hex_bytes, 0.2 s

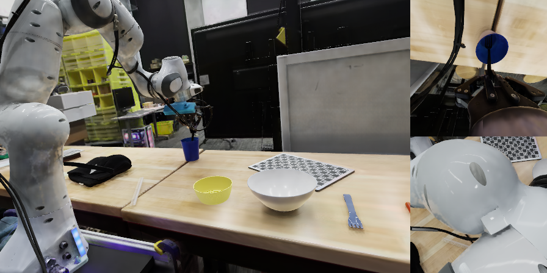R -86 243 1172, 11 93 35, -94 -1 33, 14. Camera 371, -3 23 97, 99 13 0

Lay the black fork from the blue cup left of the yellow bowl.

75B8016B4800800800FF9
